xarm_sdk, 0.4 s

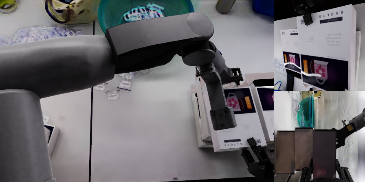R 219 -202 177, 95 31 1, -1 -1 100, 48. L 385 -176 198, 2 -56 -83, -2 83 -56, 39. Camera 124 95 803, 38 -3 -92, -5 -100 1
right.set_servo_cartesian([219.1, -202.0, 177.0, 89.5, -0.5, 108.2])
right.set_gripper_position(581)
left.set_servo_cartesian([384.5, -175.5, 198.4, -145.9, 0.4, -178.5])
left.set_gripper_position(469)

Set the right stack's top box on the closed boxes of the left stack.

right.set_servo_cartesian([219.8, -201.9, 188.3, 86.4, -0.3, 110.8])
right.set_gripper_position(67)
left.set_servo_cartesian([386.9, -168.1, 224.7, -143.5, 3.2, -183.5])
left.set_gripper_position(386)
